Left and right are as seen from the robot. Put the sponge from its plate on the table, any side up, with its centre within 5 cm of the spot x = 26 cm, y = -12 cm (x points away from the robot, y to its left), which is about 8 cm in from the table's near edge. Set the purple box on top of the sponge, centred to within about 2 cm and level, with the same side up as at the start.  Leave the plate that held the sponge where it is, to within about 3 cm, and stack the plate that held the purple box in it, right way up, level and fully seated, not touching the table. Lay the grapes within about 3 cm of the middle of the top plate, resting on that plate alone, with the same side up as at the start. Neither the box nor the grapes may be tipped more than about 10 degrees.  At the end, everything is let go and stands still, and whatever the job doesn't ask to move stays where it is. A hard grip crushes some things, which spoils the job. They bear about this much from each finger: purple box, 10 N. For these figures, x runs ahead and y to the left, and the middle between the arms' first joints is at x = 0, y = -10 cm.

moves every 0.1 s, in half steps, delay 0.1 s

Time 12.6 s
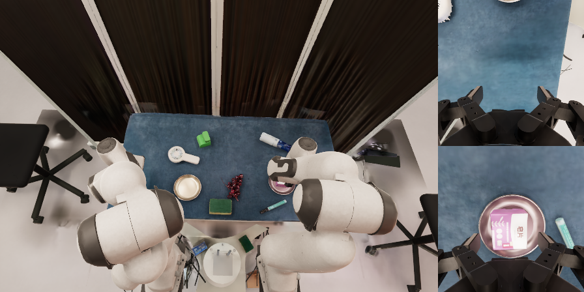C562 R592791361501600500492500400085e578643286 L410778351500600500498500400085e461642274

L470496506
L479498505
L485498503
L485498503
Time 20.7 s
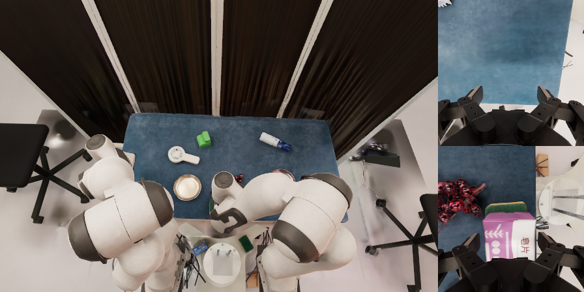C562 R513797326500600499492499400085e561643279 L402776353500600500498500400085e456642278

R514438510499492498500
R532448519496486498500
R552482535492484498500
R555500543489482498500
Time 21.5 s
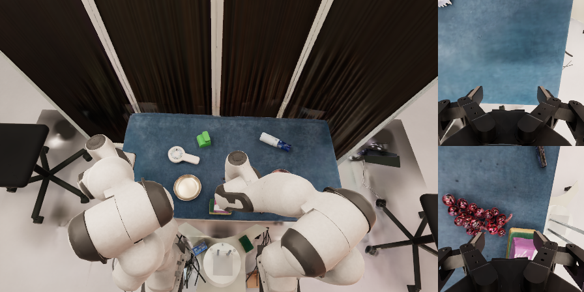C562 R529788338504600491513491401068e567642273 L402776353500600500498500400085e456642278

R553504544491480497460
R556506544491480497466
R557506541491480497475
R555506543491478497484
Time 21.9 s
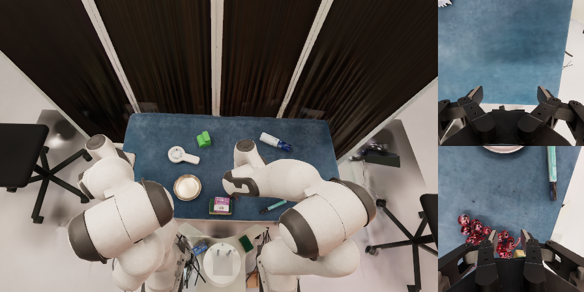C562 R541788347509599485528483405031e568643280 L402776353500600500498500400085e456642278

R556504544491478497494
R557506541491480497500
R555506543491480497500
R556506544491480497500
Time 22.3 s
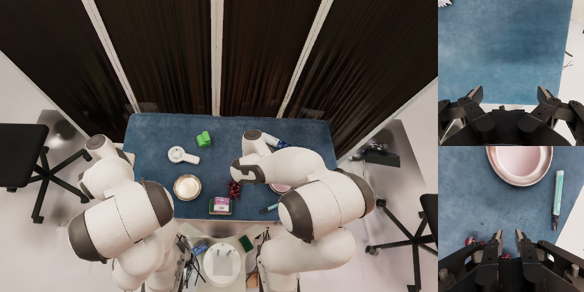C562 R553789355514597480542476412020e569644288 L402776353500600500498500400085e456642278

R556506544489480495500
R556506544489480495500
R555506543491482497500
R550506539493484497500
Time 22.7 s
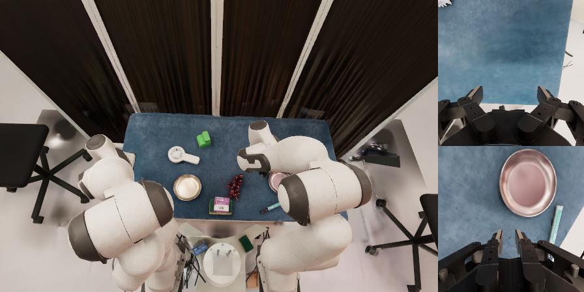C562 R564790364520595476553469421020e571647296 L402776353500600500498500400085e456642278

R534504525494490499500
R525506519496492498500
R521508517496490498500
R525510519496492498500
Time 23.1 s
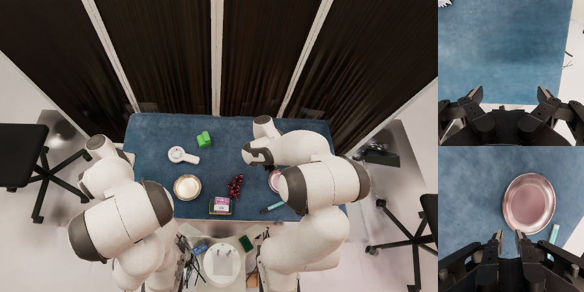C562 R571790370523594474559466427020e572649301 L402776353500600500498500400085e456642278

R519508514497494499500
R513508513497494499500
R510508508497494499500
R511512509497494499500
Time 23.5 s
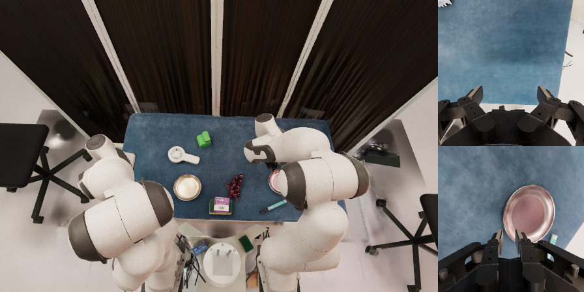C562 R575792372525593473562464431020e573650304 L402776353500600500498500400085e456642278

R511510509497494499500
R508512504
R504514502
R503512501
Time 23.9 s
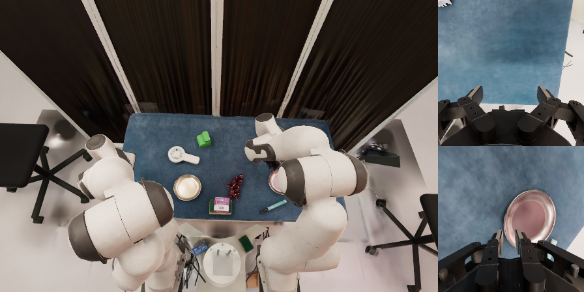C562 R576793373526593473564462433020e573651307 L402776353500600500498500400085e456642278

R502506503
hold
hold
hold
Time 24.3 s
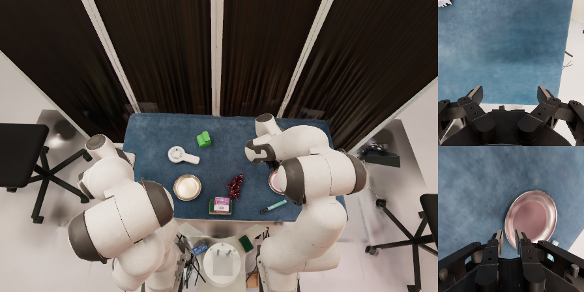C562 R577794374526593473564463433020e573652308 L402776353500600500498500400085e456642278

hold
R503516498
R505528497
R505538497
R506536498
R507528496
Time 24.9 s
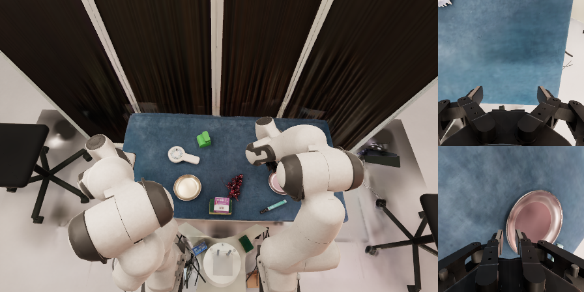C562 R578800373526593472564462433020e573654311 L402776353500600500498500400085e456642278

R508522494
R504516495502500499480
R503512498502500499480
R502508499500500500484
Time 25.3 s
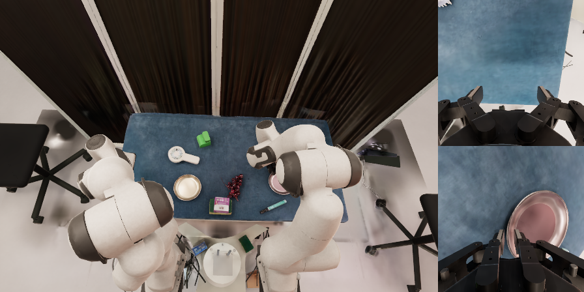C562 R579804372526593473564462433012e573655313 L402776353500600500498500400085e456642278

R502504499500500500493
R500504500500500500493
R500504500500500500493
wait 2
R500484500
R500466500
R500436500
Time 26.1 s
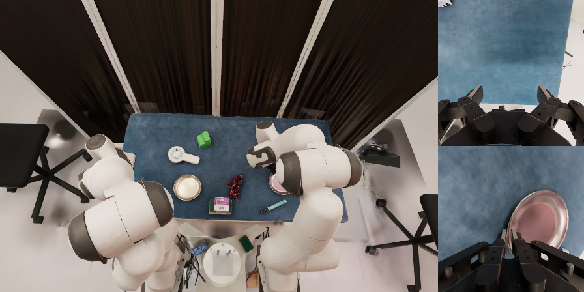C562 R579803372527593473564462433006e573655312 L402776353500600500498500400085e456642278

R498420497
R497414495
R498416497
R498426497
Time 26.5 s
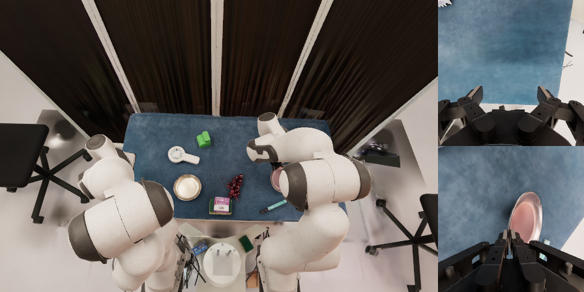C562 R579787372527593473564462433003e573649302 L402776353500600500498500400085e456642278

R501432497
R499464498
R499488498
R498504497
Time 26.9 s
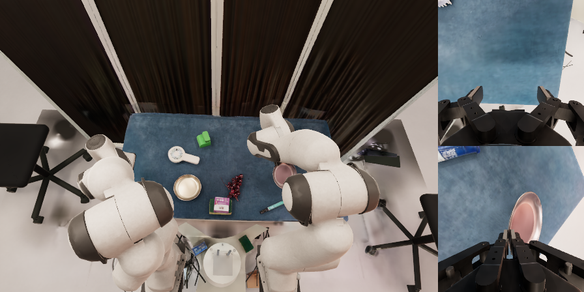C562 R579777372527593473564462433003e573646294 L402776353500600500498500400085e456642278

hold
hold
hold
hold
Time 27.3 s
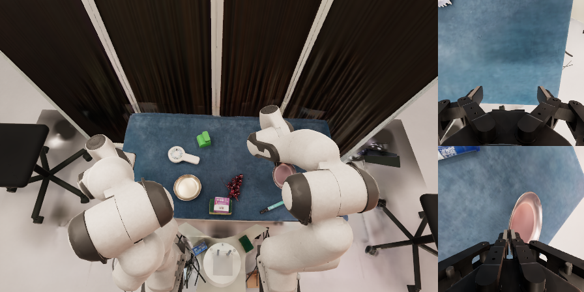C562 R579777372526593473564462433003e573646294 L402776353500600500498500400085e456642278

hold
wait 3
R478490500500506500497
R458482499500510500497
R438478498500510500497
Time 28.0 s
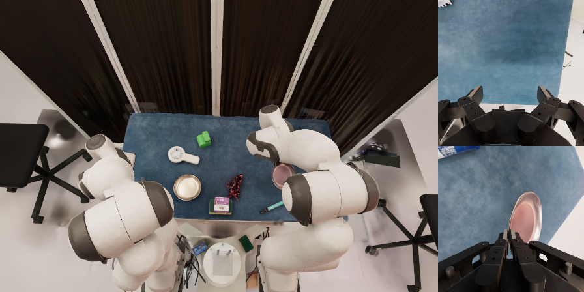C562 R577776372525593472562462431003e573646294 L402776353500600500498500400085e456642278

R434484499500510500497
R434494499500508500497
R432496500500508500497
R432498500499508498497
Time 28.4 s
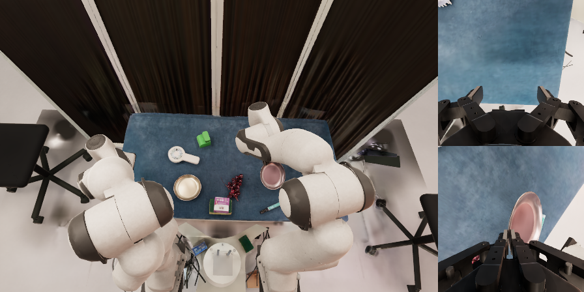C562 R563773371523593471558463427003e570645293 L402776353500600500498500400085e456642278

R432500500499506498497
R433500501500508500497
R432502500500510500497
R434500499498510501497
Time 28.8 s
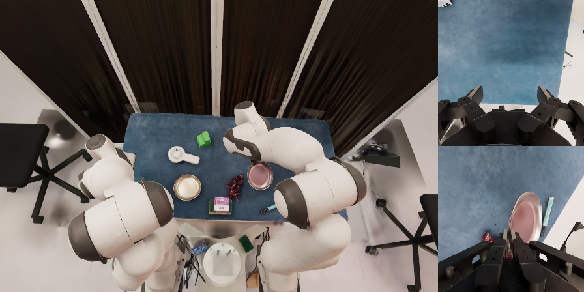C562 R549772370522593470554463424003e568647295 L402776353500600500498500400085e456642278

R431502501497508499497
R431502501499508498497
R432502500501508497497
R431500498500510500497
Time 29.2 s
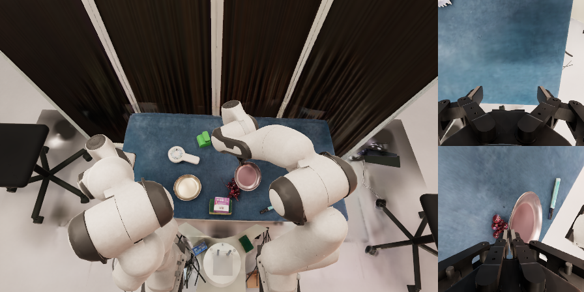C562 R534773370520593468549462422003e565648299 L402776353500600500498500400085e456642278

R432500500500510500497
R432502502500510500497
R432504500499508498497
R431502498499508498497
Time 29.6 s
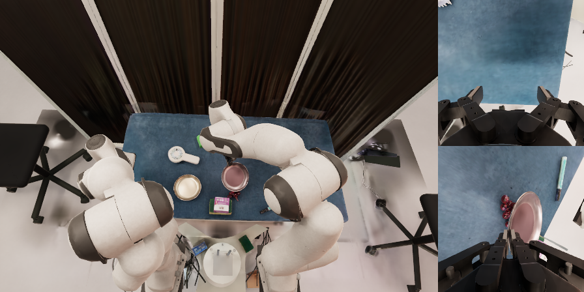C562 R520772369518593467544463418003e561650302 L402776353500600500498500400085e456642278

R432500500500510500497
R431500501500510500497
R432502500500510500497
R431504501499508498497
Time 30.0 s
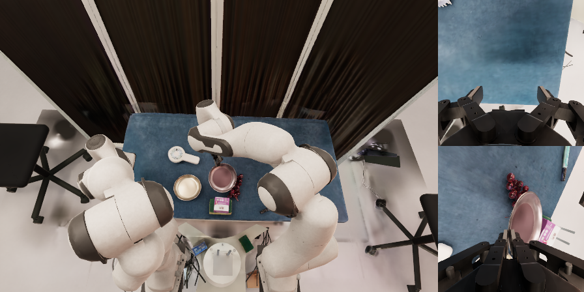C562 R506772368515593466539463416003e557653306 L402776353500600500498500400085e456642278

R432502500499508498497
R432502500499508498497
R431504501500508500497
R432508500500508500497
